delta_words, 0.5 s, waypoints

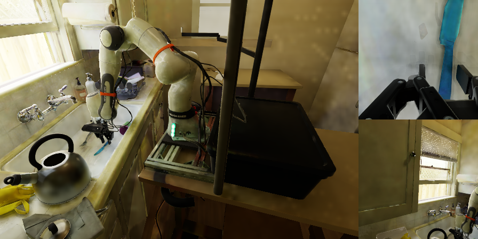R -483 752 979, 4 100 0, -96 3 27, 44. Camera 600, 0 51 86, 100 0 0

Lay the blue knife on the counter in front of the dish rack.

R left 9 down 22 away 5 tipaway 1 ccw 1 tipleft 1 open 1
